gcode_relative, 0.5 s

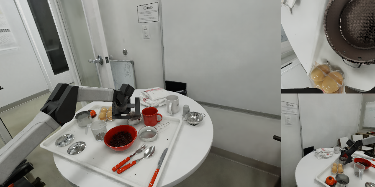R 609 86 83, 48 53 -70, -63 -34 -70, 73. Camera 46 -511 560, 74 51 -43, 52 -85 -12

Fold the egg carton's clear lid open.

G91 G1 X-0.2 Y0.2 Z-0.4 A0.0 B0.0 C0.0 S72.8
